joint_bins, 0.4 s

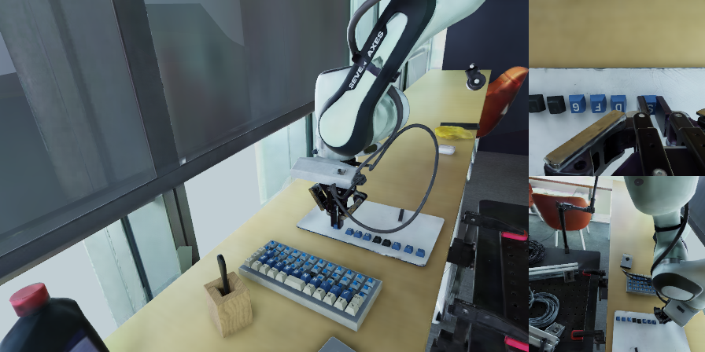R joints 5 45 -9 -108 14 152 78, 612 -46 28, 0 0 -100, 100 -2 0, 14. Camera 352 557 450, 56 -72 -41, -81 -57 -9

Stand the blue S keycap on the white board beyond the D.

128 128 128 128 128 128 128 0
